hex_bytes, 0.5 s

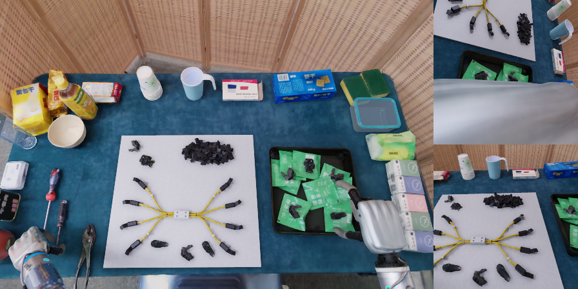R 293 638 89, -58 71 40, -1 -50 87, 100, tips -29 63 140, -36 153 138, -48 81 99, -53 75 77, -67 75 62. L -459 796 11, 18 98 11, -83 9 55, 24, tips -2 91 118, 16 114 145, 21 86 90, 34 80 75, 51 84 68. Camera 840, 0 93 37, 100 0 0

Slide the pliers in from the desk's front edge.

8008008008008008000008008008008008008008008008008008008008008008008517357F8894939C54A3A8057F081E80082380C800800800800800800800800800
